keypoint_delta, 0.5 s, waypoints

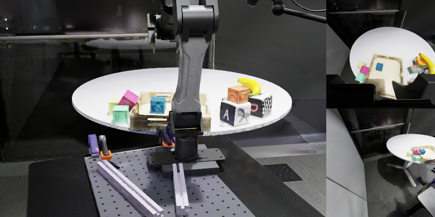R 9 219 1230, -11 59 80, 99 1 13, 74. Camera 493, 0 33 94, 100 0 0

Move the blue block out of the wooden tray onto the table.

R465661596518520495519517480
